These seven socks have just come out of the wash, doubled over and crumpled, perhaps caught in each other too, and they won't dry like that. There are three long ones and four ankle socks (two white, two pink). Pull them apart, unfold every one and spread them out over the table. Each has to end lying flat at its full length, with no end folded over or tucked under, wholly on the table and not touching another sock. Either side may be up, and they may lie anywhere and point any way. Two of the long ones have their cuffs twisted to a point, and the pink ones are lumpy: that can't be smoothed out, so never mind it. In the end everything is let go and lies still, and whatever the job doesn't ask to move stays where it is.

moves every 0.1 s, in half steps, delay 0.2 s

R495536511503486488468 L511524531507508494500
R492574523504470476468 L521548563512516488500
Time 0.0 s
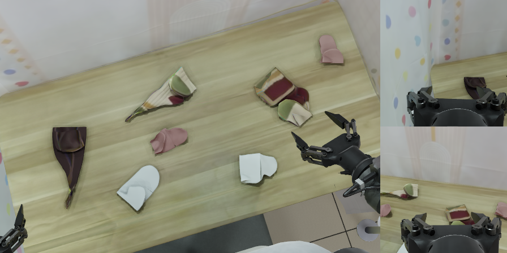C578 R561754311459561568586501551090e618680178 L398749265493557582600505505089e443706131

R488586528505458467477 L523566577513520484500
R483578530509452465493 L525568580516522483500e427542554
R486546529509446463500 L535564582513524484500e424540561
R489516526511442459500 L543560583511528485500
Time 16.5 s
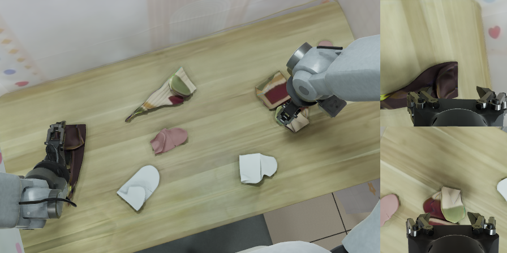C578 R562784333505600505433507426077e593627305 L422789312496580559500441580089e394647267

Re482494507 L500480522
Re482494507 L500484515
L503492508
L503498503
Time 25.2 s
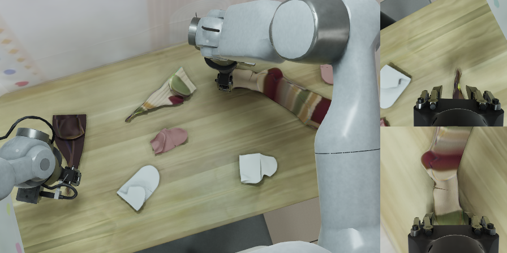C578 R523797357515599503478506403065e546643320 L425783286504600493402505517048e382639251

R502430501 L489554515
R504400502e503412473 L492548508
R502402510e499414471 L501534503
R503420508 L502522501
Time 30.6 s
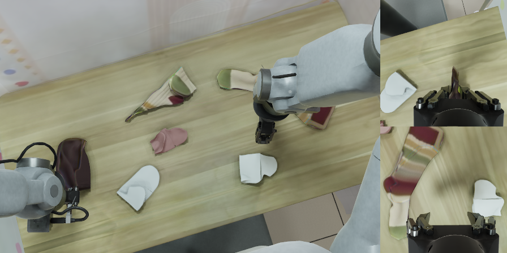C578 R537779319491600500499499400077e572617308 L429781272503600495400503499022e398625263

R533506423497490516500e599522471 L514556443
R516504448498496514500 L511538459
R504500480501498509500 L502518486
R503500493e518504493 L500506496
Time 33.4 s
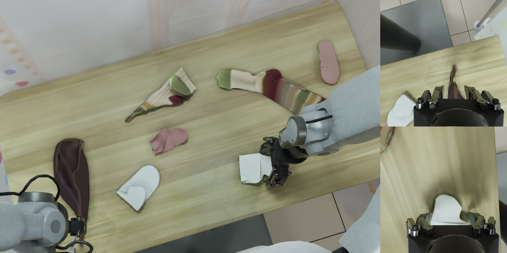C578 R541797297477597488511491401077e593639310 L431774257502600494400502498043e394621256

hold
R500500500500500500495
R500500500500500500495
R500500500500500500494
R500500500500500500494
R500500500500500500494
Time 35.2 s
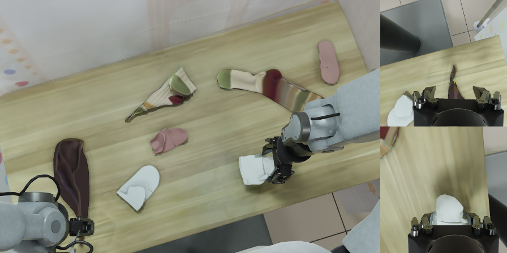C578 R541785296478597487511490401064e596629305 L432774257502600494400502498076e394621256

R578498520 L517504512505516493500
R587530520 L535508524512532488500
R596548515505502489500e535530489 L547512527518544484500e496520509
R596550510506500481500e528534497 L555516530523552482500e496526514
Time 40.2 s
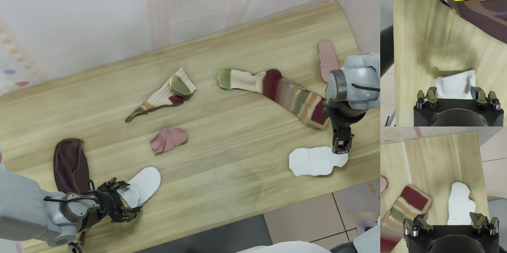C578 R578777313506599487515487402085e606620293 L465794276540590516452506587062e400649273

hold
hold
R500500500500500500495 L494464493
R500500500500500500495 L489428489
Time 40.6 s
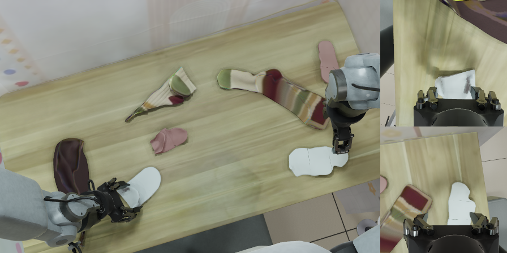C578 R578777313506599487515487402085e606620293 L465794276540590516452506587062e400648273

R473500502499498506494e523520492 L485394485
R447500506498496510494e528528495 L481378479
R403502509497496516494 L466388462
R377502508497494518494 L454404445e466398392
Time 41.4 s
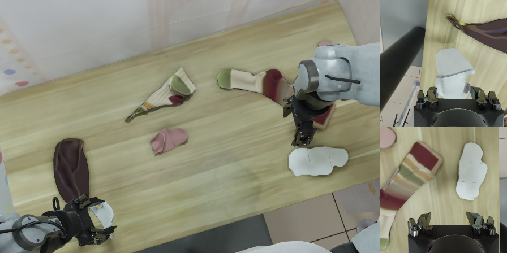C578 R550776316490598485522487403072e605627297 L453765262539591515455504589062e394618253

R369504507498490525494 L596562554493530521500e576570613
R367504506498490525494 L593564557493528521500e578574598
R369504505499492523494 L589560557494522515500
R369504505499492523494 L583558555496516509500
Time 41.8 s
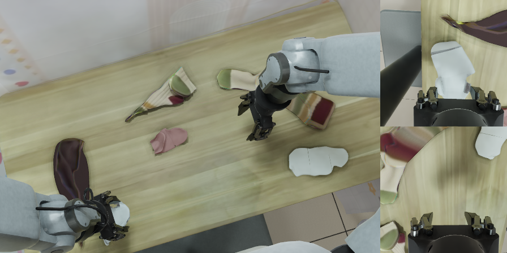C578 R523775318473595482530491405065e598633305 L463778265523597503469504595061e403629269

R382504502498492521494 L575560554500508504500e521590537
R394506503498492519494 L572560550e496604520
R424506500500492515494 L555546539
R452506499501494513494 L539530530
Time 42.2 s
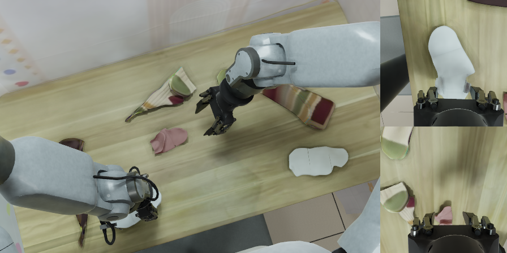C578 R501774320460590480535495407059e590639311 L477789274516599498479505598061e415643281

R479504498499498506494 L517514516e486534496
R494504498499500502494 L505504509e478522491
R497502497500500500494 L502500505
R499502497500500500494 L503500503
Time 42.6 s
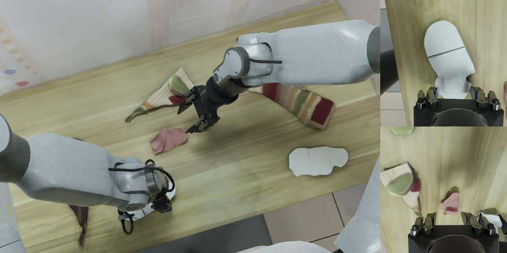C578 R490775320453586479539498408051e586643314 L485796279517599499478505597061e415655283

R499502497500500500494
R497502497500500500494
R498502495500500500494
R500500496500500500494
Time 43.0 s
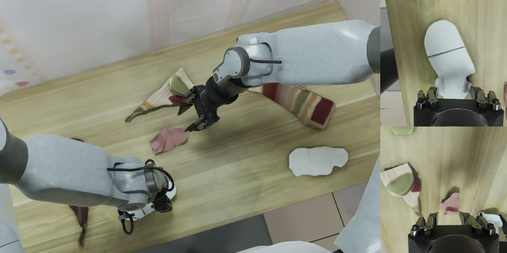C578 R490775320453586479539499408043e586643314 L486796279517599499478505597061e413656282

R501500498500500500494
R502500501500500500494
R501500503500500500494
R501500503500500500494
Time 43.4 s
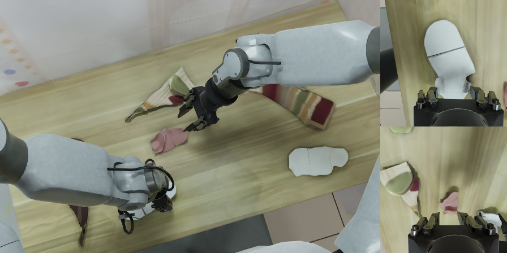C578 R490775319453586479539499408036e586643314 L486796279517599499478505597061e413656282

R500500500500500500494
R500500500500500500494
R500500500500500500494
R500500500500500500494
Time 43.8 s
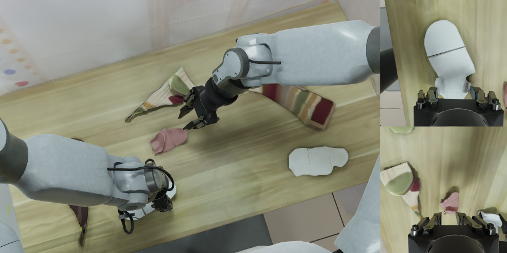C578 R490775320453586479539499408029e586643314 L486796279517599499478505597061e413656282

R500500500500500500494
R500500500500500500494
R500500500500500500494
R500500500500500500495
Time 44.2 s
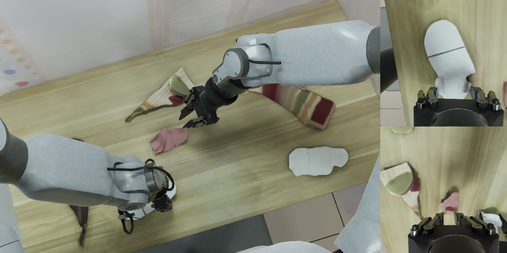C578 R490775320453586479539499408023e586643314 L486796279517599499478505597061e413656282

hold
hold
hold
hold
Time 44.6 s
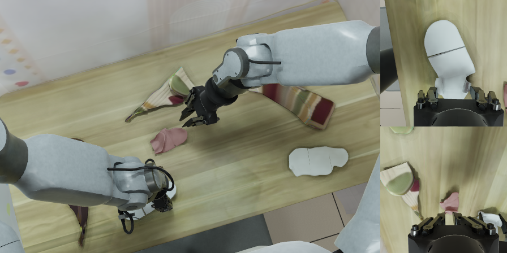C578 R490775320453586479539499408017e585643315 L486796279517599499478505597061e413656282

R492516494498496499493 L500498500500500500520
R481532488498492499493 L500498500500500500520
R473548482500492500495 L498486499500500500514e471506486
R468556482 L494474498e463498480
R469556480 L487444490499498497500
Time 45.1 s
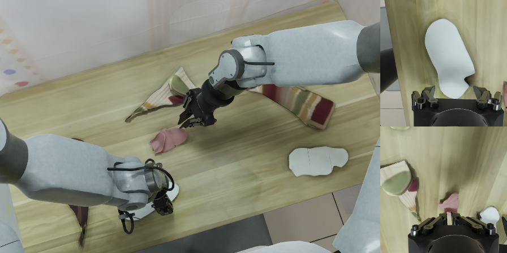C578 R487779319454586477542498409010e582645316 L485795279517599499478505597079e412655282

R470552483 L477418488499496497500
R475542487 L453424489501490498500
R481536490 L433440484501486498500
R482522492 L416458482499482497500
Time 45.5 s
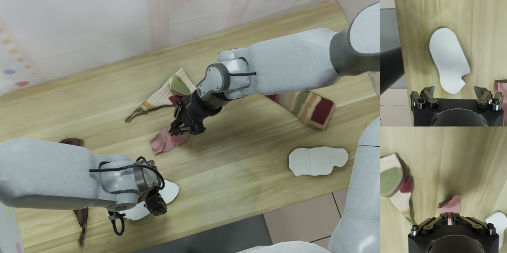C578 R482789316454586477543498410009e575653319 L481784279518598500475505597080e403648275

R481512490 L416466484500480496500
R482498492 L418472483500480496500
R483488493 L424474485500480496500
R481478494 L446482488502482496500
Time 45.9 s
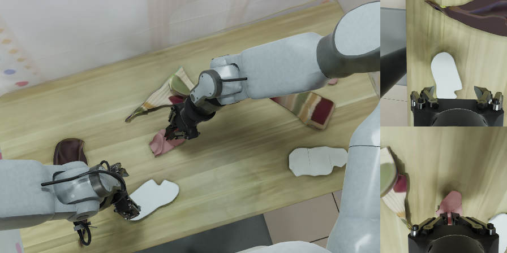C578 R479793314454586477543498410009e571656320 L465775277520598503463505593080e390638260

R476472494 L466488492502486496500
R470476489 L488494493499494497500
R464482487 L497498497
R458492482
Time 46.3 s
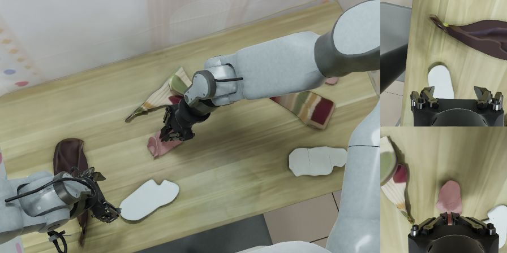C578 R476790313454586476543498410009e570655320 L455772276522597506453505588080e382634248

R454500480
R456510477
R460518481
R471514486
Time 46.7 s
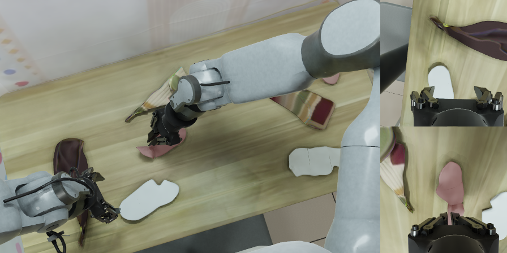C578 R469788310454586477543498409009e566655321 L454772276522597506452505588080e381634247

R481506490
R496472500
R507442505
R512428514
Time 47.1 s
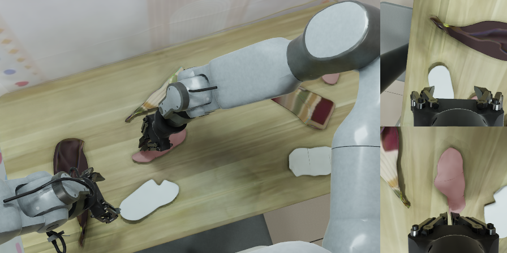C578 R463790306454586476543498410009e561656322 L454772275522597506452505588080e381634247

R517430516
R511458511
R503484508e502482496
hold
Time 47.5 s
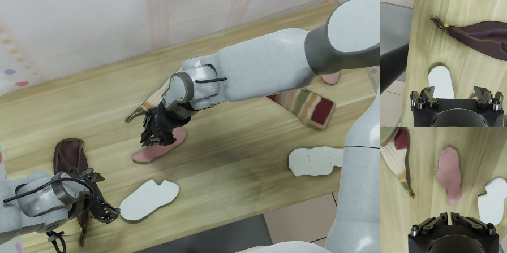C578 R466778308454586476543498410009e566648320 L454772275522597506452505588080e381634247

hold
hold
hold
R531496509501502498540 L500500500500500500460
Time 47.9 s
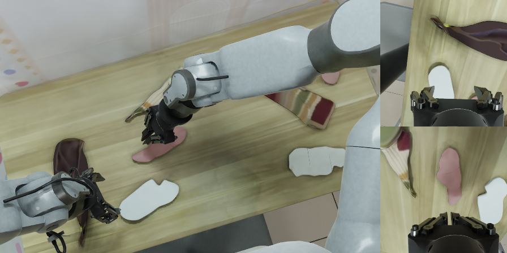C578 R466777308454586476543498410009e566647320 L454772275522597506452505588080e381634247

R562494518502502494540 L500500500500500500460
R608490533502504490540 L511504526504496495460
R634486542502506490532 L523508553511494489466
R646484549505508489520 L535514596515492485478
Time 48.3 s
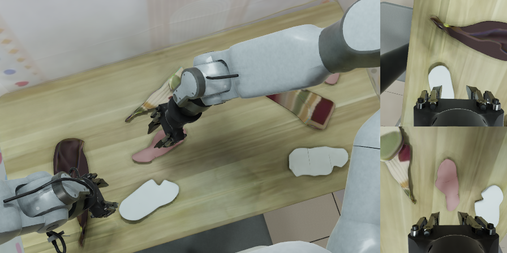C578 R472777310455587477543498410038e570645319 L454772275522597506452505588050e381634247

R647484548505508489510 L544518621516492483490
R645482547505508489500 L547520635521490481500
R647484548505510487500e574458449 L547520633522490479500
R643482546505508487500e566460448 L545522630520490478500
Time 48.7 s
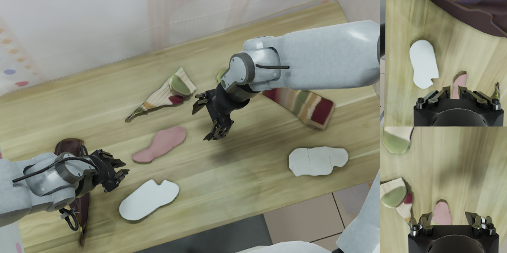C578 R503774319463591481540497408069e589636311 L463774295534592518448502585017e383642253

R644482544505508487500 L546520633521488476500e512582529
R635484545507508490500 L540520621518488477500e512582523
R627486543506508492500 L536520609516490478500
R591490532505506493500 L525514580514494482500
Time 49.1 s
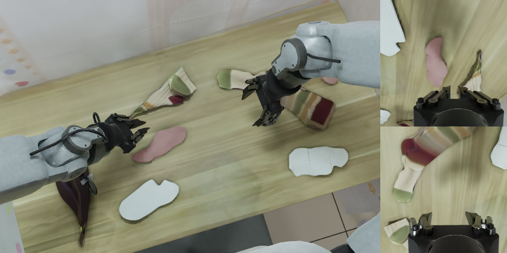C578 R532771327472595486536497407070e602629301 L474777320547581534442500582017e386656260

R558492523505506493500 L510510552512494488500
R525494508 L501506524507496494500
R510498502 L500502511
L498500506
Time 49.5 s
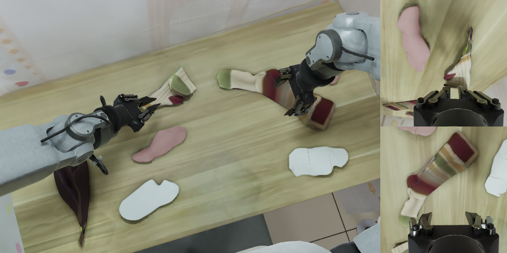C578 R549770333476596490532498405070e608627295 L478780333555572542439500579017e388666263

L498500506
hold
hold
hold
hold
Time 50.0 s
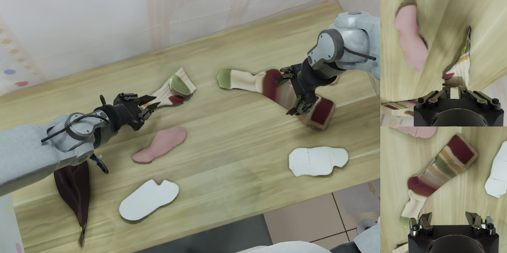C578 R549769333476597490532498405070e609627294 L478780334555572543439499579017e389667263

hold
L508512508
L516526518
L525542524
L528548527
L528542525
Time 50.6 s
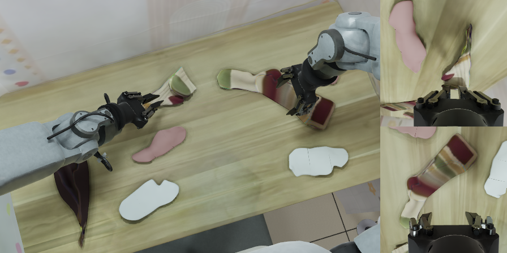C578 R549770333476597490532498405070e609627294 L481783337555571543439499579017e391670266

L527532524
L521516522
L520504519
L514488517
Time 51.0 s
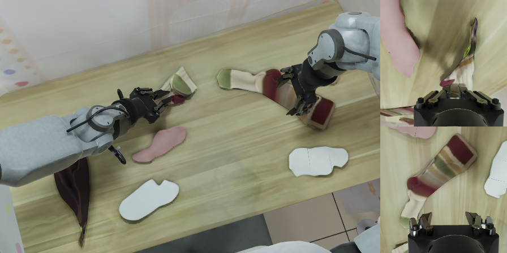C578 R549770333476597490532498405070e609627294 L486791341555572543439499579017e397676270

L514478513
L517468516
L527464518
L534472523
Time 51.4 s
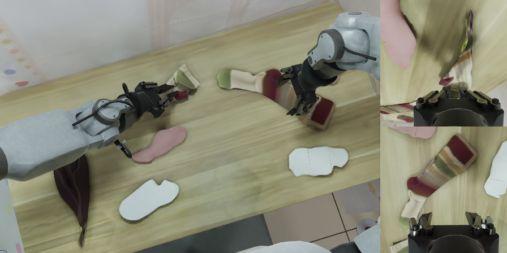C578 R549770333476597490532498405070e609627294 L489789344555572544438499579017e400676272

L537482526e517508512
L535498530e521520511
L534508532
L532520527
